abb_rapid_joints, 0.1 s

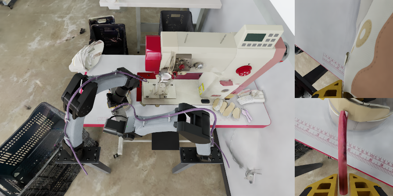R joints 80 111 72 -30 29 48, 149 91 64, 54 23 -81, 44 -90 4, 10. L joints -39 119 86 -81 -15 -65, 251 160 65, -14 45 -88, 35 -81 -47, 10. Camera -157 -19 862, 50 -2 -86, 0 -100 2
T_ROB_R: MoveAbsJ [80.4,111.2,71.8,-29.6,29.5,48.1], vmax, fine, tool0;
T_ROB_R: g_MoveTo 10.0;
T_ROB_L: MoveAbsJ [-39.2,118.5,85.5,-80.9,-15.1,-65.0], vmax, fine, tool0;
T_ROB_L: g_MoveTo 9.6;

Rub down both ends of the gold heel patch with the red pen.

T_ROB_R: MoveAbsJ [82.0,105.1,67.2,-29.7,27.0,47.1], vmax, fine, tool0;
T_ROB_R: g_MoveTo 0.0;
T_ROB_L: MoveAbsJ [-39.2,118.7,85.7,-80.9,-14.3,-63.8], vmax, fine, tool0;
T_ROB_L: g_MoveTo 0.0;
